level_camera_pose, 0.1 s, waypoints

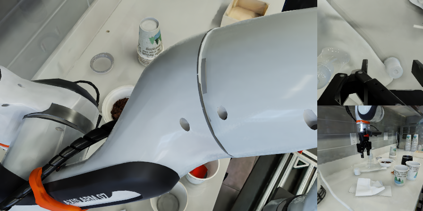R -218 637 183, 2 100 0, -28 1 -96, 70. Camera 789, 0 88 47, 100 0 0
R445659296502600500472501404070

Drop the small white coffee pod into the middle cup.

R428671291500600500479500402070
